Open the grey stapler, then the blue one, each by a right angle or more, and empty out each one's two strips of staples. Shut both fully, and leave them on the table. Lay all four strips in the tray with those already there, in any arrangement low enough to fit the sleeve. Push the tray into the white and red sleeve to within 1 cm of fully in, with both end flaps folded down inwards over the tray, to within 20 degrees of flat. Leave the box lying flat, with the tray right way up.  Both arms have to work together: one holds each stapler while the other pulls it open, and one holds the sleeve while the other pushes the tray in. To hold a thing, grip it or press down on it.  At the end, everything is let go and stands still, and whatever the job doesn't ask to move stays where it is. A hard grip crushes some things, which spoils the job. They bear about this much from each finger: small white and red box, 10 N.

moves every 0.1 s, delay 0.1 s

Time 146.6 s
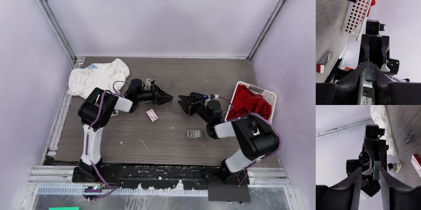C560 R524704380444519580495596473029 L515708381597516520510406532011

R500502499 L503490505505500497500
R500502499 L501492502504500498500
R501502499 L500495501
R501502499 L500498501
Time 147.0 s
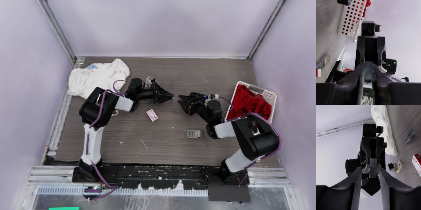C560 R524704380444519581494596474029 L515706382597513521507404528011

R501503499
R501502499
R501502499
R501502499
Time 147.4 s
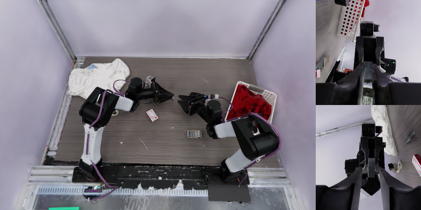C560 R524704380444519581494596474029 L516705383597512521506404527011

R501502499
R501502499
R500502499
R500502499
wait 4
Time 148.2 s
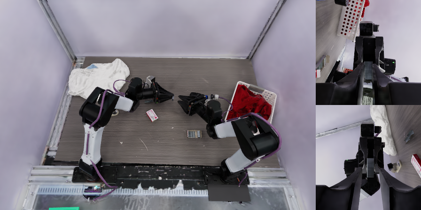C560 R524704380444520580495596473029 L516705383597512521506404527011

R495500499
R491499499
R489499500
R488499501
R490498504
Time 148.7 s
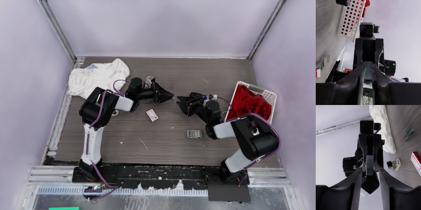C560 R522704378442520579495596473029 L516706383597513521507404528011

R492498506
R491498507500502500494
R490497508500502501494
R491497508
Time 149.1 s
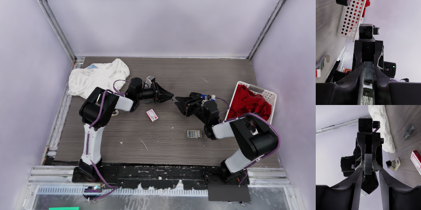C560 R519705378442520579496596473027 L516706383597513521507404528011

R494497508
R497497507
R497496507
R497495506
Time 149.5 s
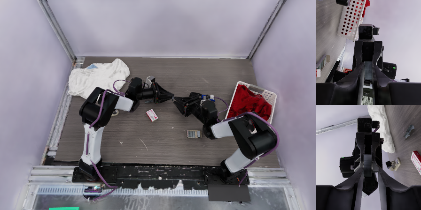C560 R518705378442521579497596472024 L516706383597513521507404528011

R497495506
R497496505
R498499503
hold
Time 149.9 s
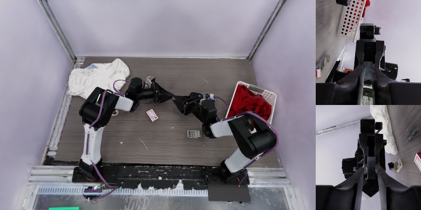C560 R518704380443520580495596473024 L516706383597513521507404528011

hold
hold
hold
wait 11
R500499500501500500485
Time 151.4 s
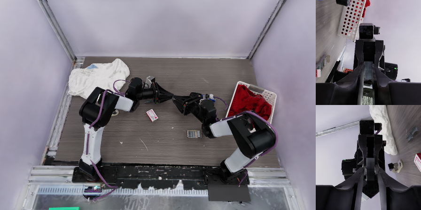C560 R517704380444520580495596472024 L515706383597513521507404528011

R500499500500500500485
R500499500500500500489
hold
hold
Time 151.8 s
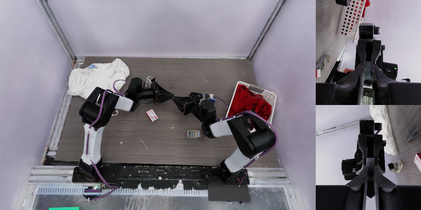C560 R517704380444520580495596472011 L515706383597513521507404528011

hold
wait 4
L500500499500500500518
L500500499500500500518
L500500499500500500515
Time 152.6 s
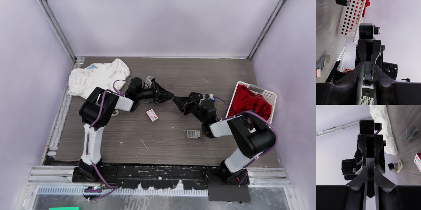C560 R517704380444520580495596472011 L515706383597513521507404528021

hold
hold
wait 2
L484500504
L468500508
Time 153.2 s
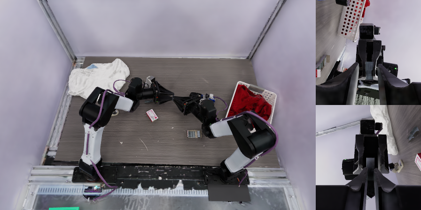C560 R517704380444520580495596473011 L515706383597513521507404528029

L461503510506504504500
L462506508511509509500
R510507490499496487500 L477509501519518515500
R519513481498492474500 L490508498524524519500
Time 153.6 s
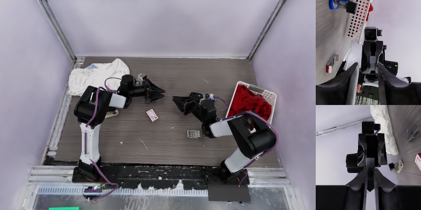C560 R517704380444520580495596473011 L503708388596516522511403523029

R525519471497488462500 L498510494528529521500
R527528466495485456500 L498516490527530523500
R525544460491483451500 L495526487525529525500
R526556455487482449500 L493536485522529527500
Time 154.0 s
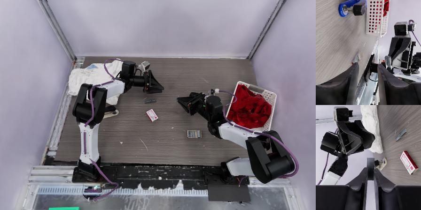C560 R523700375445532577524595478011 L502705393595530509531406485029

R530558453487482447500 L491546483519528529500
R533554453488483447500 L490550483519527530500
R534548453489483447500 L488546484520527530500
R536544454490483448500 L487541487521527530500
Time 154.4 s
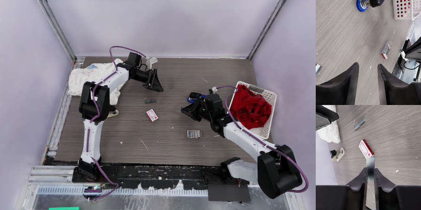C560 R528709364454560566565573480011 L501710394586551498544424452029

R540541456491484447500 L487537490523527529500
R543538457492485447500 L487536492523527529500
R543537461493486450500 L486536494523526530500
R543536465494488452500 L486535497524526530500
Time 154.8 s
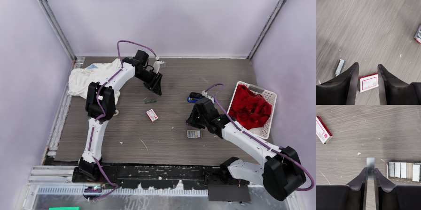C560 R534718352475579556593536491011 L499716394570571496544452424029

R537536477495493464500 L486534500525525529500
R530537485496496474500 L486533502525525529500
R524529492497500484500 L487534503520520524500
R519524493497500488500 L488536501515516520500
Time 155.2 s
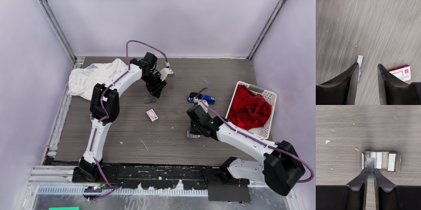C560 R540724346494585552600508499011 L496722395551586503531485406029

R513517495498500492500 L490527501510510513500
R511514495498500493500 L494516503506506508500
R510514494498500493500 L498507503504503504500
R511515494497500493500 L501503501502501502500
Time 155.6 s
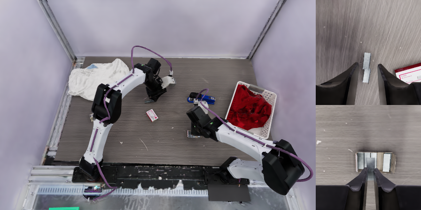C560 R541726346496585553600505499011 L493729395540591506522497402029

R509513494497500494500 L502503499
R507509496498500496500 L502503498
R504503499 L502503497
L502503497
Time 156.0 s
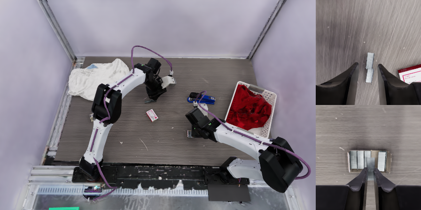C560 R544729344501586551600499499011 L493729396540592508521499402029

L501503497
L500503498
L499503499
L499503499
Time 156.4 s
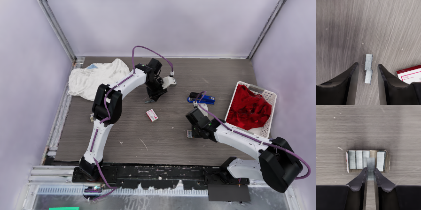C560 R544729344501586551600499500011 L494729396539592508521499402029

L499503499
L499503499
L499502499
L499502499
L499502499
L499502499
L499502499
L499502499
L499502499
L499502499
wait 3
R500502500 L498507500500504500500
R500504500501501501500 L497512501500508500500
R500504500 L496513501500509500500
R501506499 L499514501500509499500
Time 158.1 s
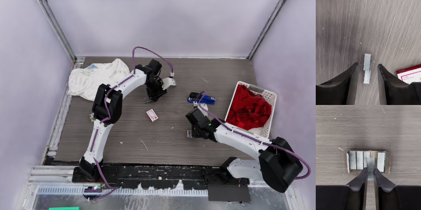C560 R544730344501586551600499500011 L493731395538592506519499402029

R501505500 L501513500500507499500
R501505500 L501510501501506498500
R501505500 L502509502501504498500
R501506499 L502510503501504498500
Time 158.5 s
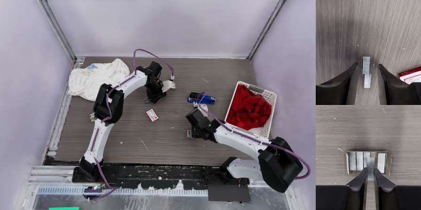C560 R544730344500586552600500500011 L493734394537593504514499401029

R501506499 L503508503501503497500
R501507499 L502506503501503497500
R501508499 L502504502500503498500
R502508499 L502502503501502498500
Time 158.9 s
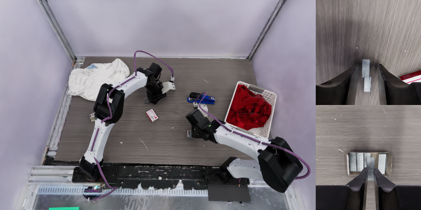C560 R544731344500585552600500500011 L493736394538593504514499401029

R502507498 L502502503501502498500
R502505498 L502502503501502498500
R502505498 L502502503501502498500
R502505498 L502502503501502498500
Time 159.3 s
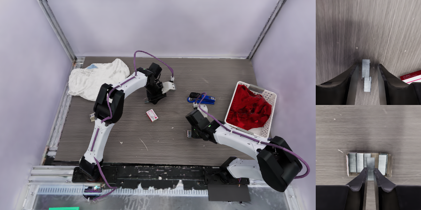C560 R543732344500585552600500500011 L493736394538593504513499401029

R502505498 L502502503500502498500
R501504499 L501502501
R501502499
hold
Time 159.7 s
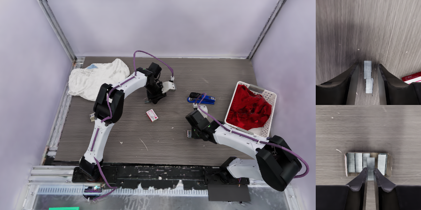C560 R544733344501586551600500500011 L493736395539592504512499401029

hold
hold
hold
R502500502500502500500 L500502500500500500480
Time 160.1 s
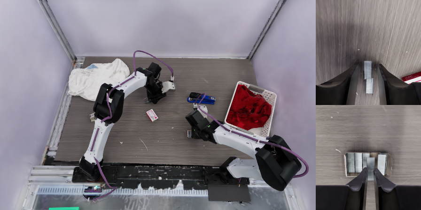C560 R544733344501586551600499499011 L493736395540592504512499401029

R503500504 L500502500500500500480
R504500504 L499502498499500501485
R503499505 L499502498
R502499505 L499502498
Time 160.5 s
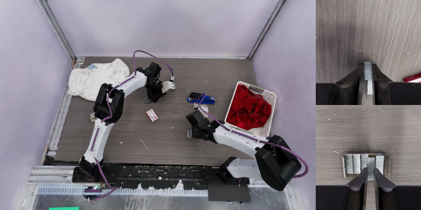C560 R545733344502586551600500497011 L494736396541591504511500401012

R501499505 L498501498
R500499504 L498501498
R499499503 L498501498
R498498502 L498502498
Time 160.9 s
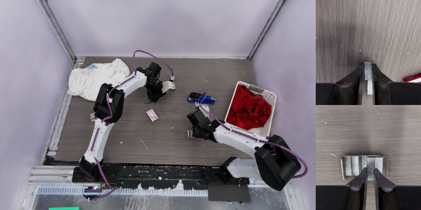C560 R546733345503586551600500496011 L494736396541591504511499401011

R498498502 L498501499
R498498502 L497501499
R498498502 L498501499
R498498502500499501506 L498502499
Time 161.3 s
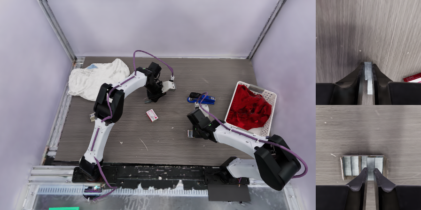C560 R546733345503586551600499497011 L494736396541591504511499401011

R497498502500500501506 L498502498
R497498502501500501505 L498502498
R497497502 L498501499
R497497502 L497501499
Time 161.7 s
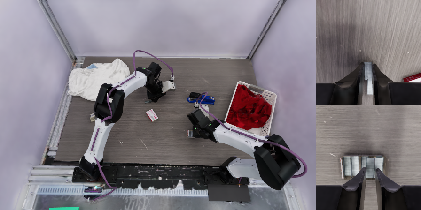C560 R546734345502586550600499497016 L494736396540591504511499401011

R498497502 L497501499
R499498502 L498501499
L498501498
R500492500 L498502498
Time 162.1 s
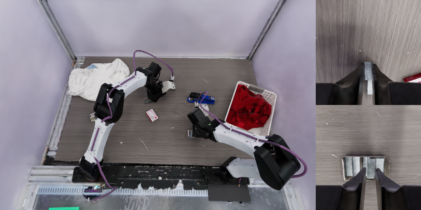C560 R545733346502586551600499497016 L494736396540591504511499401011

R500487500 L497501499
R501486500 L497501499
R503487498499500499514 L497502499
R505491494498500498514 L498502498
R505492493497500498510 L498502498
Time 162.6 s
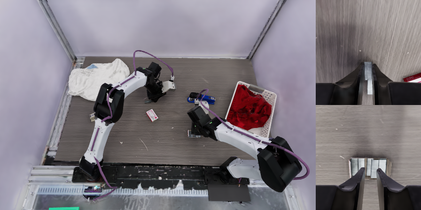C560 R544729348500585553600501497025 L494736396540591504511499401011

R505491493497500498500 L498502498
R505491494 L498501499
R505492494 L497501499
R505494493 L497501499
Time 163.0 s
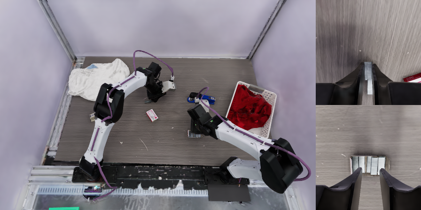C560 R544726348501585553600501497030 L494736396540591504511499401011

R505497493 L498501499
R504499494 L498501498
R504500494 L498502498
R504500495 L497502499
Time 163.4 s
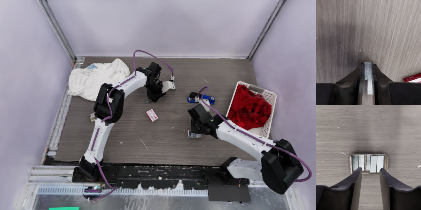C560 R544724347501585552600500497030 L494736396540591504511499401011

R503500495 L498502499
R503500496 L498502499
R502500497 L498501498
L498501499
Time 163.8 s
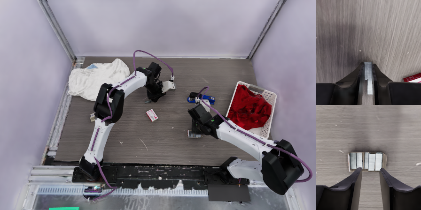C560 R545724346502586551600499497030 L494736396540591504511499401011

L497501499
L497502499
L498501499
L498502498
R495495509502504513500 L504498498
R490490518503509525500 L510494497500501501500
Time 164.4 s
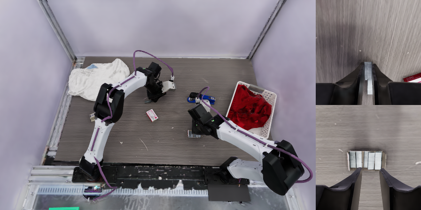C560 R545724346501586551600500498030 L494736396540591504511499401011

R486484526504513536500 L511481498496497498500
R481484528504513541500 L510468498493493496500
R476487526504511544500 L511463495484485489500
R473487526504510545500 L511460490477479482500
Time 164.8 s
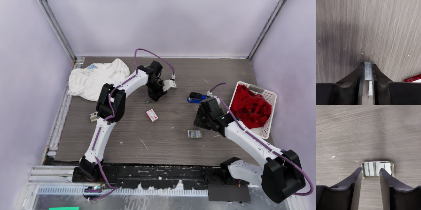C560 R545719354484581556594530483030 L496735397541591502513496401011

R472484527505510547500 L510463486470474478500
R471478530506511548500 L507467484466471476500
R472476531507511548500 L509467485464470475500
R472476531507511548500 L514463485465470473500
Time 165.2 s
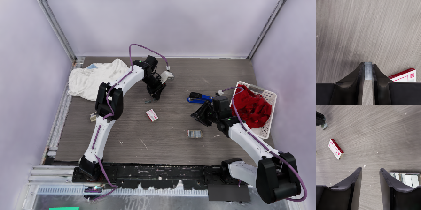C560 R541715362462568563571565472030 L497729395556582492532469411011

R474474532507512548500 L518463484465470472500
R476470533508513549500 L519458486467470471500
R475465533510513548500 L520445493471470470500
R473462531511512547500 L522431502475469468500
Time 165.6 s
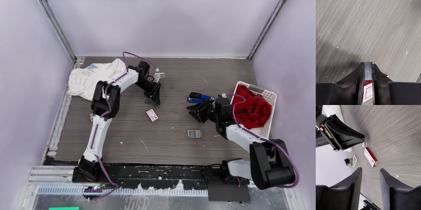C560 R534713371448545572528589464030 L498732386575564482549429450011

R469463525511509536500 L522426507478469467500
R464464519511506526500 L520428508478470467500
R475468512511504516500 L520431506477471468500
R488475509509504510500 L520431506478472468500
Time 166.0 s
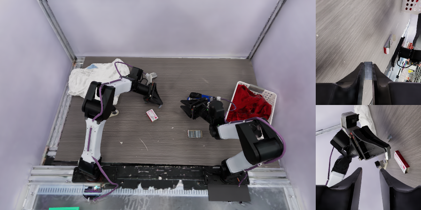C560 R526710376443529576503594466030 L502726384589545493544411485011

R498481510507504507500 L520430507479472468500
R500485507506503504500 L520427506480471468500
R499489505505501503500 L529429505486476473500
R498491504505501502500 L540433503493481477500
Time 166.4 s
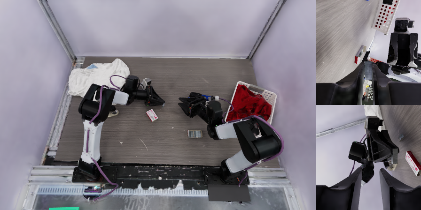C560 R524706378444524579497595469030 L505722383595529508526406523011

R498493503504500502500 L535437505501488482500
R498495502503500501500 L522444507506492487500
R499496500 L506456510506493491500
R499498499 L499463510506494493500
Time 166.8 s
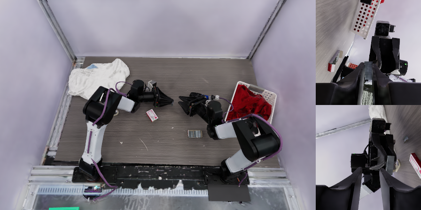C560 R524704379444520580495596473030 L515715381597519515513406532011

R499500499 L499465508507495494500
L499466507508496494500
L498469505508497495500
L498473503507498496500
